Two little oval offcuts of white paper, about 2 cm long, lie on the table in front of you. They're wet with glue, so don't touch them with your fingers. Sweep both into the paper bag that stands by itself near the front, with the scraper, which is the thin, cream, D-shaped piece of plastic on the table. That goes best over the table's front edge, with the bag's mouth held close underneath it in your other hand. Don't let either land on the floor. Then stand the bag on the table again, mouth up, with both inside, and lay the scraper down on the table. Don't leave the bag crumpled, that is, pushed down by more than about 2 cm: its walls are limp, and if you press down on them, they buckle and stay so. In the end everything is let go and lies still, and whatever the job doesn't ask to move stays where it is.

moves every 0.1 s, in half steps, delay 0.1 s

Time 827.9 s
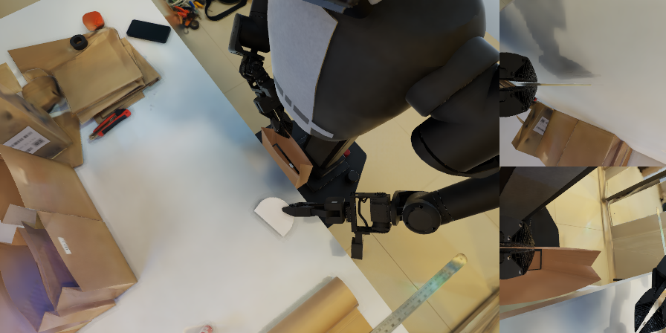C572 R534715347550566444419512442001e520616446 L525705282408539505462417459002e640617291

R488480519 L495524485496492507498
R489478517 L495520492497496505498
R488480519 L496518500
R489478517501500498500 L497512501500500500524
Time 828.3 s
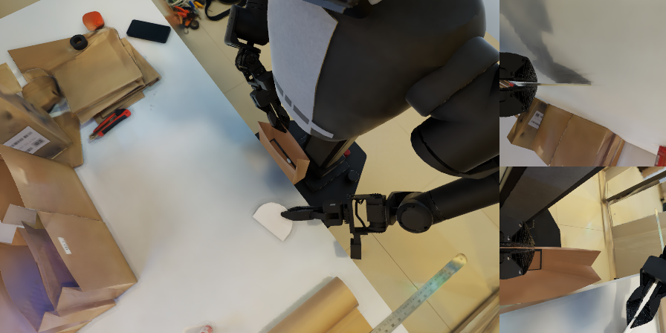C572 R531711350550567445419512442001e519612449 L524708280407536502467415459002e638620292

R489478517 L502508501499500497524
R489478517 L502504501500500500519
R488480519 L499500502500500500508
R488478516501498498500 L507500511
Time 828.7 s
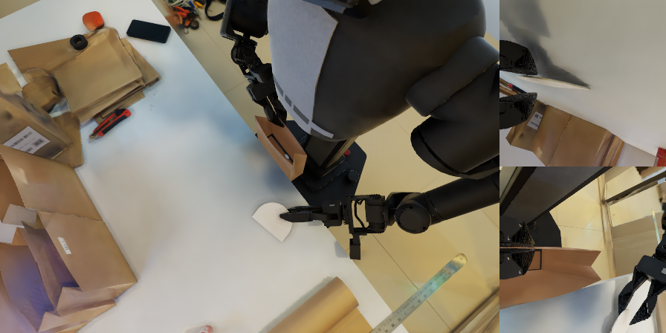C572 R528707353550567445419513443001e517608451 L525710280407537502466415459024e638620293

R488478516 L513500520
R488478516 L519502526
R488478519501500498500 L518502525
R489478517 L518502525
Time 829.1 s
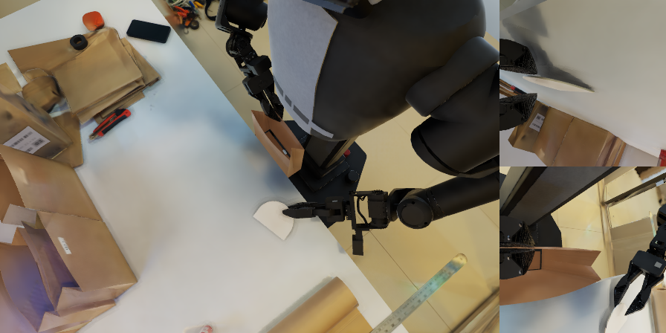C572 R526702355551566445419514443001e516604453 L528710284407537502466415459025e639619294

R491480515 L517500522
R491480515 L518498520
R491480515 L518496520
R488480516501500498500 L518488513
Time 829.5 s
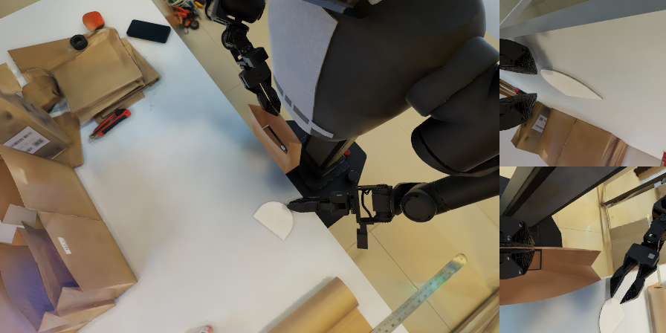C572 R523698358551566445419514443001e515599455 L532710288407537502466415460025e640616296

R489478517 L517480506
R488478516 L518476497
R491478515 L518476494
R489478514501498498500 L518476494e511478509
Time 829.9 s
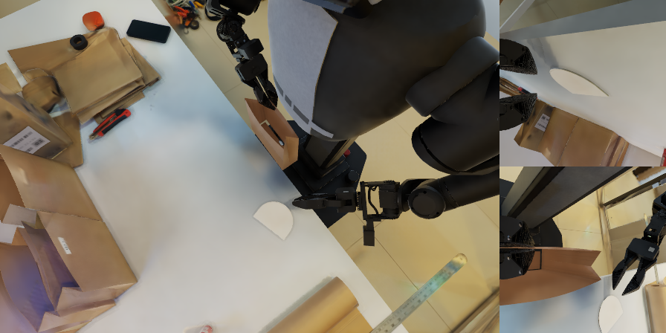C572 R520694361551566445419515443001e515595456 L535705289407537502466415459025e643612297

R488478516 L517474496e511478509
R486478515 L517476496
R488478516 L517476496
R488478516501500498500 L517476496
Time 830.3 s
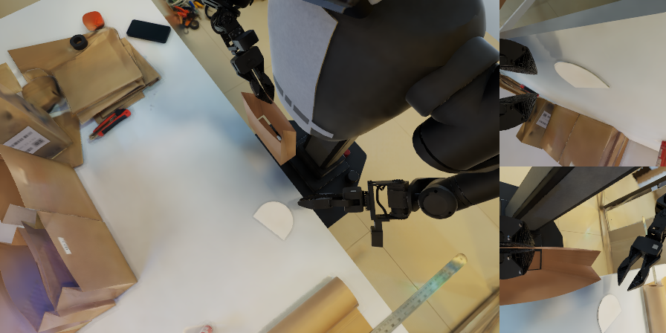C572 R518689364552566446420516442001e515591457 L538700288407537501466415459025e645607297

R489482514 L514478497
R490480513 L507486500
R490478513 L503494499
R489478514
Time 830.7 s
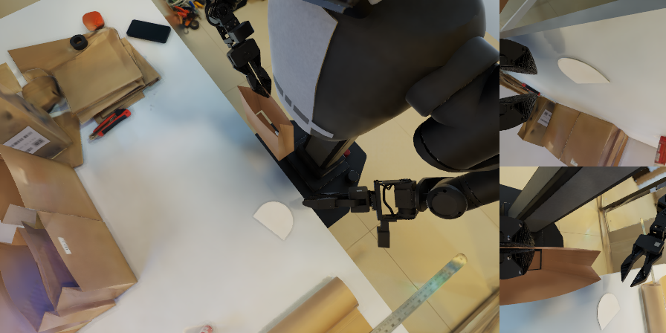C572 R515685367552566446420516442001e516587458 L540698288407537501466415459025e646604297

R488478516501500498500
R486478515
R487478513
R487478513
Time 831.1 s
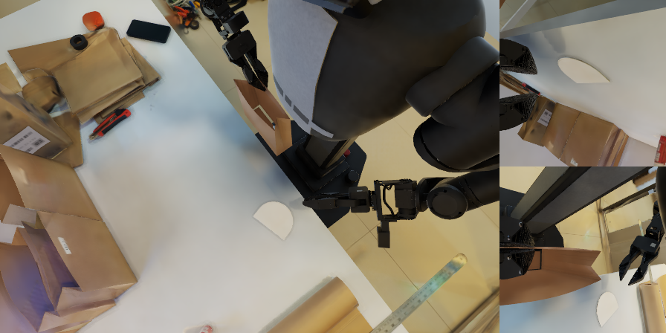C572 R512681370553566447420517442001e518584458 L540698288407537502466415459025e646604297

R489480514
R487480513501502498500
R487478513
R486478515
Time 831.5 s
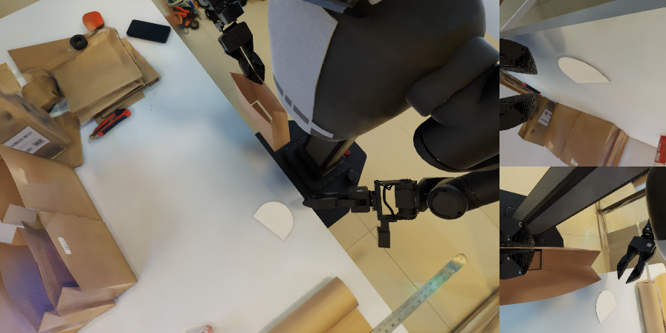C572 R510676372553566447420518443001e520581458 L540698288407537502466415459025e647604297

R488478516
R486478515
R487478513501500498500
R487478513
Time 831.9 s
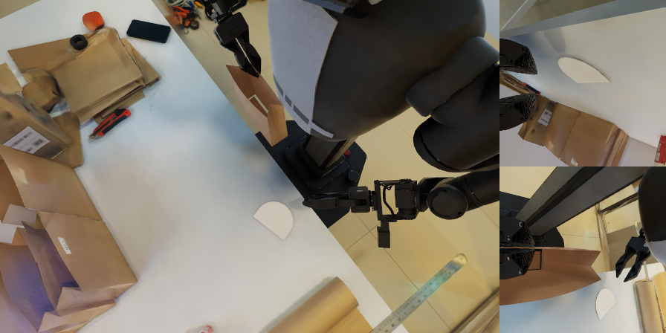C572 R507672375553566447420519443001e522579458 L540698288407537502466415459025e647604297

R487480513
R488478512
R488476512
R488476512
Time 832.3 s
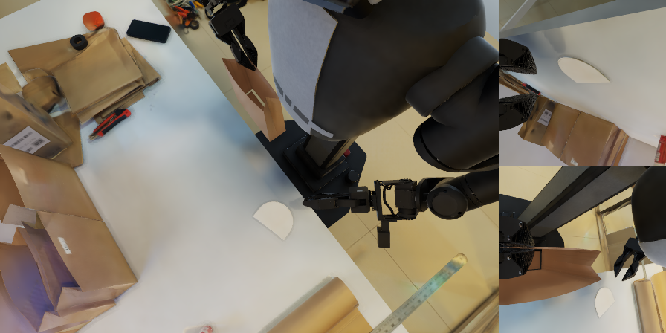C572 R504667378554566447420519443001e523577458 L540698288407537502466415459025e647604297

R486476510
R488476509501500498500
R489476507
R490474505
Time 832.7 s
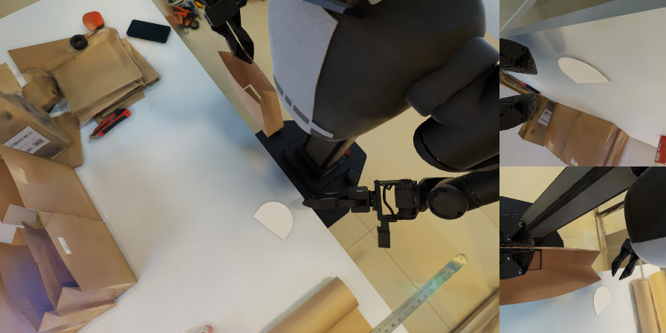C572 R502662380554565447420520443001e524575457 L540698288407537502466415459025e647604297

R490474505
R490474505
R490474505
R489474503
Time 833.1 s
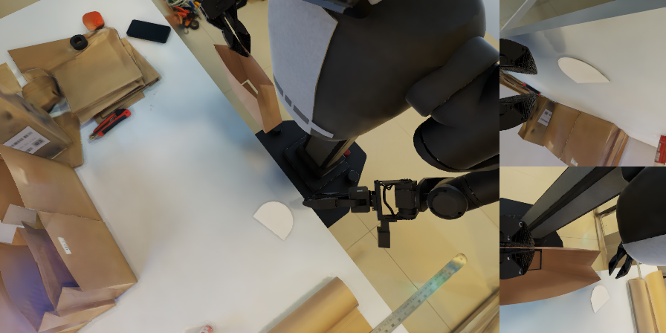C572 R500657381554565447420520443001e525573457 L540698288407537502466415459025e647604297

R487476502
R488476500
R483480497498500503500e506506499
R479484492e502512501
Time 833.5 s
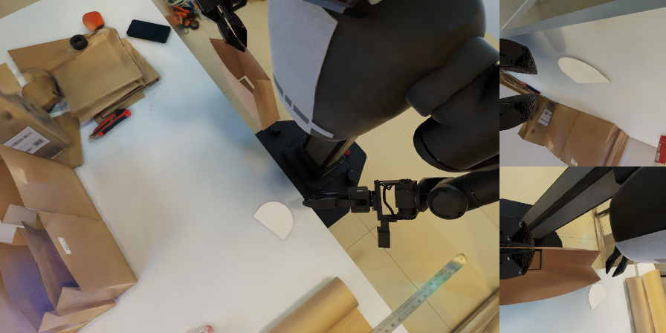C572 R497652381554566447420519443001e526572457 L540698288407537502466415459025e647604297

R476490485496500507500
R476496483495498509500
R474498481496500507500
R473502483496500507500
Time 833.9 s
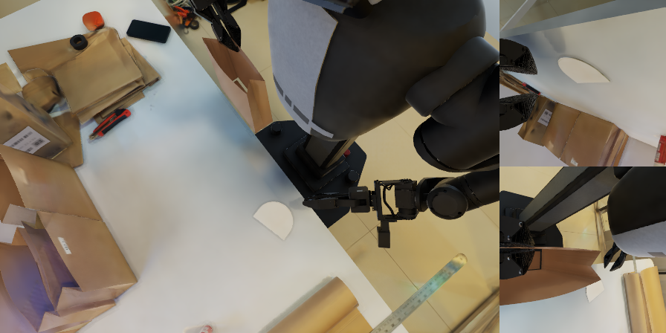C572 R492651378551567445420514442001e524575457 L540698288407537502466415459025e647604297

R473504483494500506500
R476504483494500506500
R478504482494500506500
R479504485494500506500
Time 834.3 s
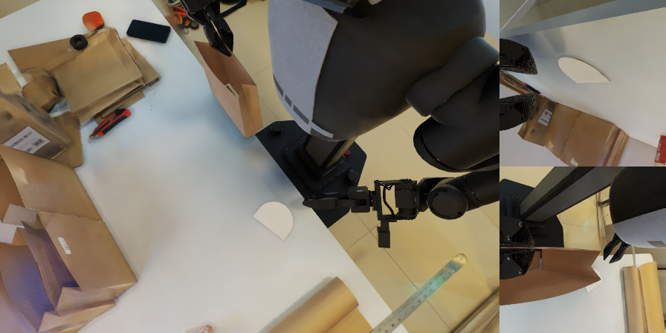C572 R487651374548567443419508442001e521578458 L540698288407537502466415459025e647604297

R481504486
R482504487498500503500
R484502488497500505500
R485504491
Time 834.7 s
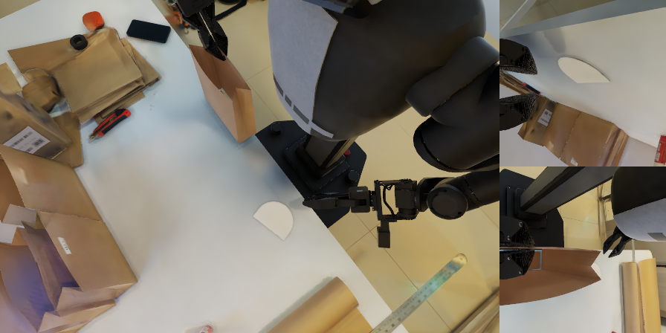C572 R484652372546567442419504442001e518580458 L540698288407537502466415459025e647604297

R486504492498500503500
R488504493
R493504493496500502500
R493506493
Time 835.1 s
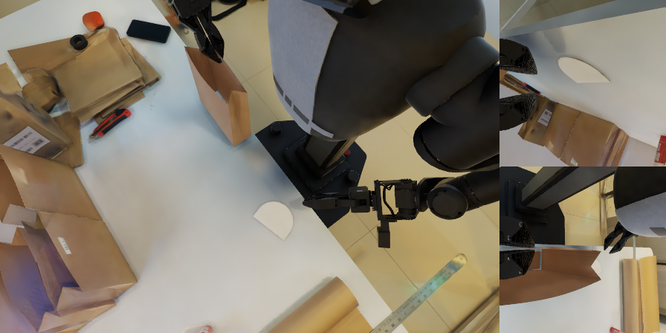C572 R482652370544567441419502441001e516581458 L540698288407537502466415459025e647604297

R493508496
R493508496
R493508496499500502500
R493508496
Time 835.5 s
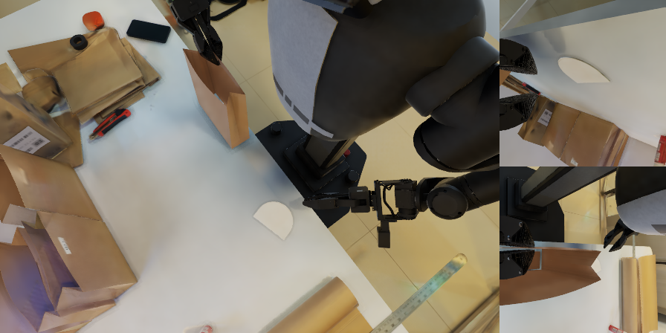C572 R481654369544567440419501441001e515582458 L540698288407537502466415459025e647604297

R495504497
R498506499
R498508499
R498508499
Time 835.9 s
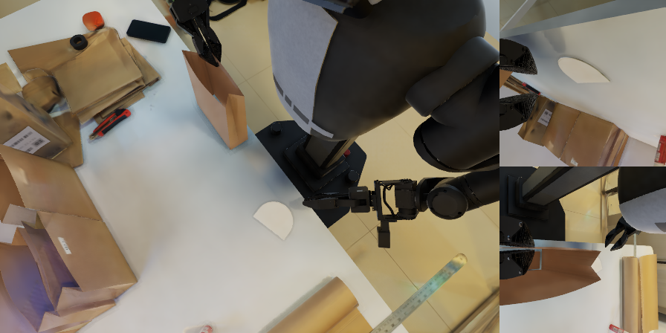C572 R480655369544567440419501441001e514582458 L540698288407537502466415459025e647604297

R498508499
R498510499
R498510499
R500508500
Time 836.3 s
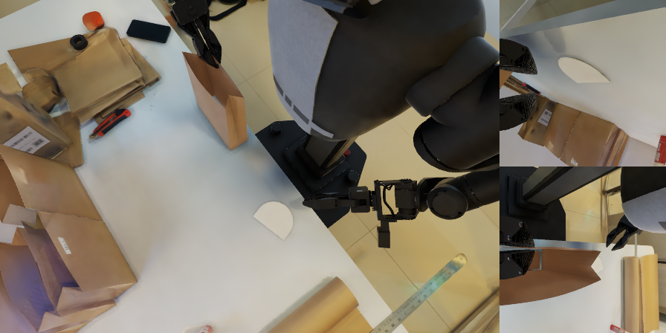C572 R480656369544567440419501441001e514582458 L540698288407537502466415459025e647604297

R500508500
R498504499
hold
hold
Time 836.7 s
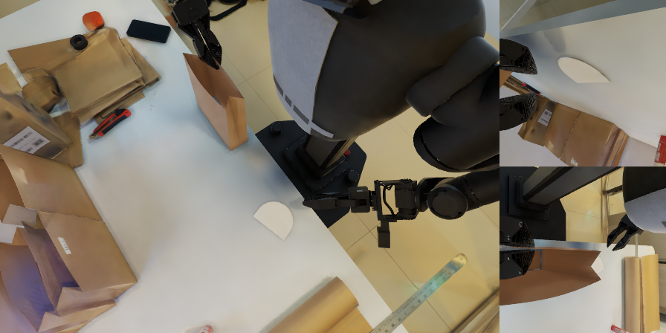C572 R480657369544567440419500441001e513583458 L540698288407537502466415459025e647604297

hold
R499502497500500500536
R498502499500502500536
R500500500500502500528
R500500500500500500511
hold
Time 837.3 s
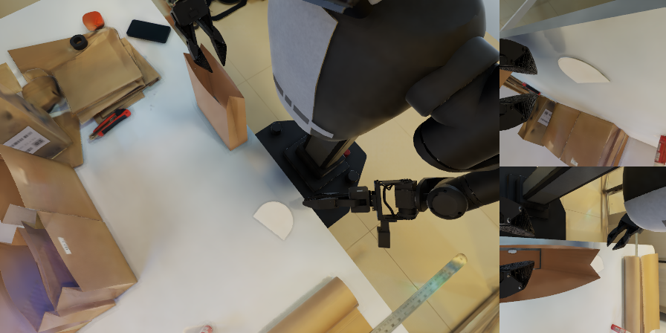C572 R480657369543567440419500442036e513583458 L540698288407537502466415459025e647604297

hold
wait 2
R496492507
R491484515
R486480519
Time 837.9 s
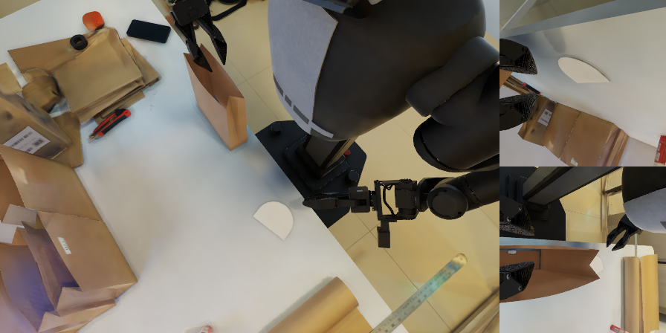C572 R479656370544567440419500441036e513583458 L540698288407537502466415459025e647604297

R486482519
R486482519
R487484518
R487484518
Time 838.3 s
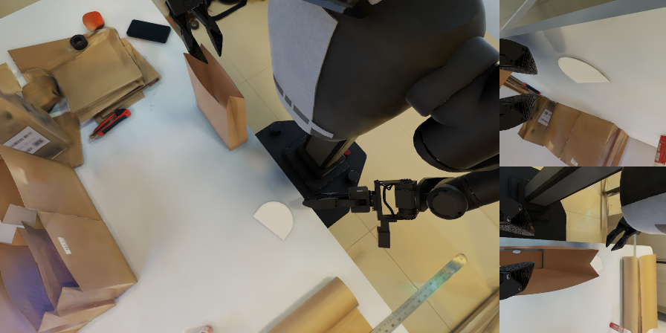C572 R477652373544567440419500441036e515582458 L540698288407537502466415459025e647604297

R488482519
R486480519
R485480521
R485482521
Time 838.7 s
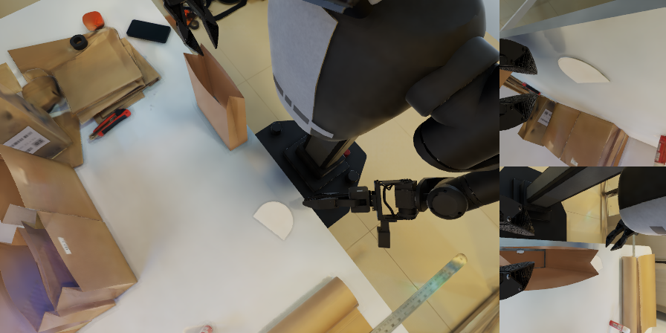C572 R474648377544567440419500441036e515581458 L540698288407537502466415459025e647604297

R486482519
R488484516
R493492507
R498498503
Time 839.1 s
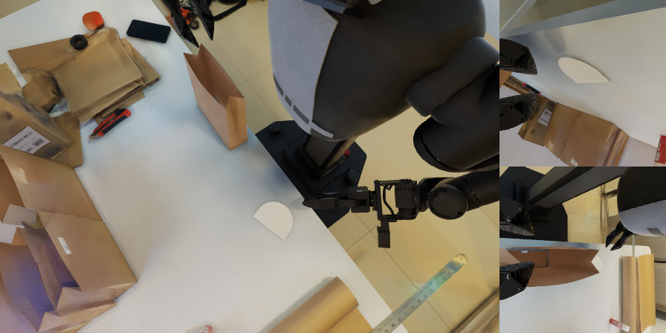C572 R472645380544567440419500441036e516581458 L540698288407537502466415459025e647604297

hold
hold
hold
hold
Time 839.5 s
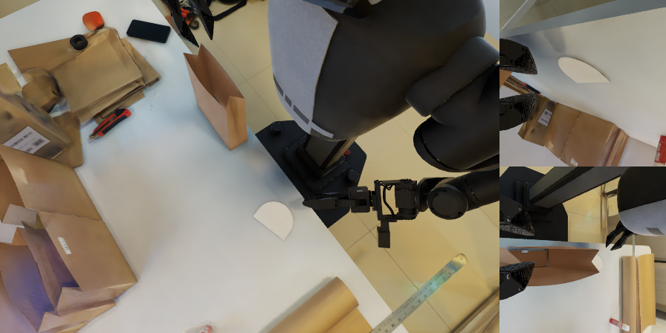C572 R472645380544567440419500441036e516581458 L540698288407537502466415459025e647604297

hold
hold
hold
hold
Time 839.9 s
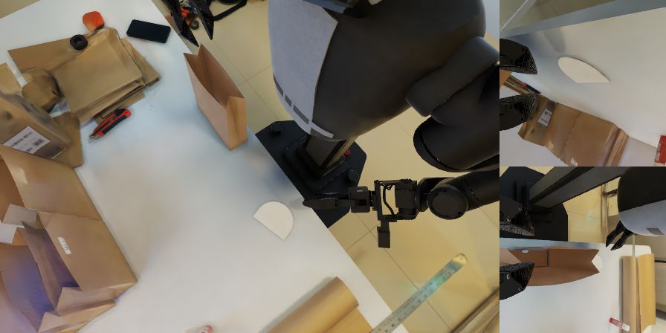C572 R472645380544567440419500441036e516581458 L540698288407537502466415459025e647604297

hold
hold
hold
hold
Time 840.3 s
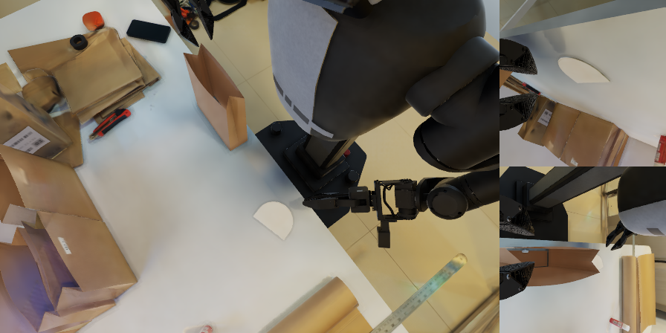C572 R472645380544567440419500441036e516581458 L540698288407537502466415459025e647604297

done
